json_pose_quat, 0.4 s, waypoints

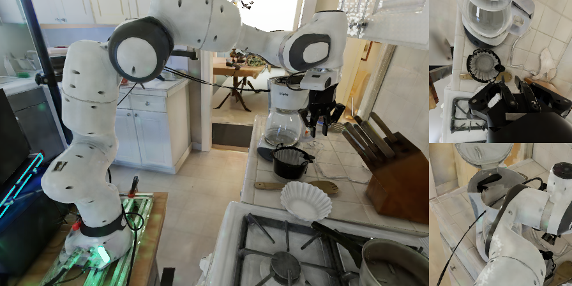R 684 155 188, 17 4 -98, 99 1 17, 34. Camera 330 -486 492, 1 88 -48, 100 -1 1
{"arm": {"position": [0.684, 0.155, 0.188], "rotation": [0.046, 0.700, 0.708, 0.076], "gripper": 0.034}}

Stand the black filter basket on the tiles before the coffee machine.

{"arm": {"position": [0.690, 0.157, 0.186], "rotation": [0.043, 0.700, 0.708, 0.079]}}
